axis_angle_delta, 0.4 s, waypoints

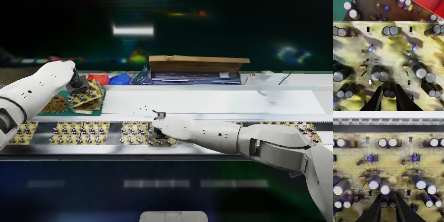R 537 77 26, 24 0 -97, 0 -100 0, 18. L 736 510 156, 22 12 -97, 47 -88 0, 17. Base. Head 0 58. Camera 161 58 861, 54 -1 -84, 0 -100 0

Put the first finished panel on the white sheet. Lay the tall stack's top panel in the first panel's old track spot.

right position: 2.8 -1.2 3.6; rotation: -0.09 -0.99 -0.07 1.7; gripper: 0.0
left position: -1.8 -4.1 0.3; rotation: -0.09 0.12 -0.99 1.6; gripper: 0.0
base: 0.0 0.0 0.0
